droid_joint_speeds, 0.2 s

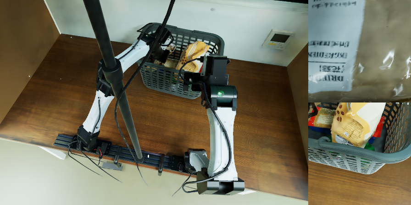R joints 10 59 82 -66 1 2, 265 -206 358, 74 12 -66, 16 -99 0, 118. L joints -28 135 132 -56 -6 -10, 522 0 168, 49 -16 -86, -25 -97 4, 60. Camera -222 -116 963, 49 10 -86, 20 -98 0

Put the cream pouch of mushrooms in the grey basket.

[0.00, 0.00, 0.00, 0.00, 0.00, 0.00, 0.00, 0.00, -0.06, -0.27, 0.23, 0.00, 0.00, 0.82]
